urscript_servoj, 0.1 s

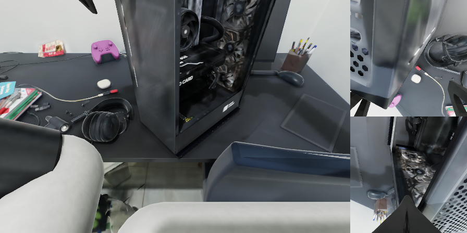R joints 4 153 57 -97 58 -33 -81, 515 -129 429, 27 3 -96, 56 81 18, 0. L joints 0 131 50 -109 54 -15 -81, 502 206 411, 27 -21 -94, -78 52 -34, 90. Torso joints 571. Base. Camera 65 62 491, 70 0 -72, 0 -100 0
servoj([0.0632, 2.6708, 0.9915, -1.6987, 1.0070, -0.5683, -1.4057]) # right
rq_move(255) # right
servoj([-0.0008, 2.2944, 0.8694, -1.8965, 0.9468, -0.2582, -1.4121]) # left
rq_move(0) # left
set_torso([0.571])
set_base([0.000, 0.000, 0.0000])

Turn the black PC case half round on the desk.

servoj([0.0934, 2.7078, 0.9801, -1.6447, 1.0286, -0.5555, -1.4082]) # right
servoj([-0.0408, 2.2653, 0.8364, -1.9413, 0.9448, -0.2639, -1.4022]) # left
rq_move(1) # left
